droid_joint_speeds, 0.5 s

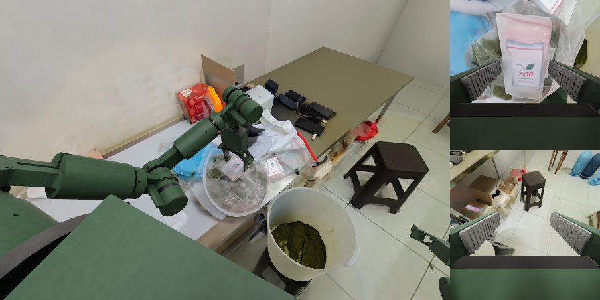R joints 111 -88 74 76 -9 -51 -158, 666 -432 141, 74 -2 -67, -3 -100 0, 85. L joints -128 -106 112 -69 0 105 -19, 603 263 201, 8 -1 -100, -15 -99 0, 83. Torso joints 349. Base. Head 26 48. Camera 104 27 887, 59 34 -73, 47 -88 -3

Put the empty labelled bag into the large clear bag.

[0.00, 0.00, 0.00, 0.00, 0.00, 0.00, 0.00, 0.00, 0.06, 0.00, -0.07, -0.63, 0.09, 0.57, -0.14, 0.09, 0.000, 0.000, 0.000, -0.005, 0.00, 0.00]
